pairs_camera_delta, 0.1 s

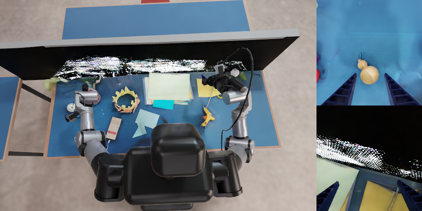R 322 -202 1084, -26 -59 76, 95 -30 9, 103. L -510 100 1210, -38 55 74, -63 -74 23, 52. Camera 1209, -1 -29 -96

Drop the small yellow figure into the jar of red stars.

L: position x=-1 y=+4 z=+2 rotation rx=-0.5 ry=+0.0 rz=+0.5 grip=-40
